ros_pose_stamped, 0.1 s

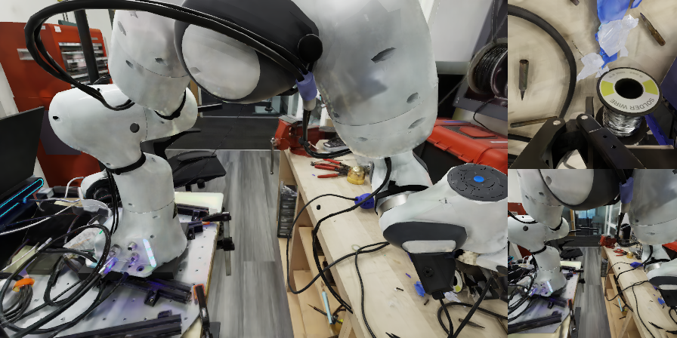R 700 -120 33, 48 21 -85, 10 95 30, 61. Camera 209 -477 480, 4 89 -45, 100 -4 3
pose: {position: {x: 0.7000, y: -0.1202, z: 0.0327}, orientation: {x: 0.085, y: 0.958, z: 0.133, w: 0.241}}
gripper: {position: 0.0606}

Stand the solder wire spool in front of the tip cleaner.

pose: {position: {x: 0.7075, y: -0.1189, z: 0.0285}, orientation: {x: 0.093, y: 0.953, z: 0.137, w: 0.254}}
gripper: {position: 0.0601}
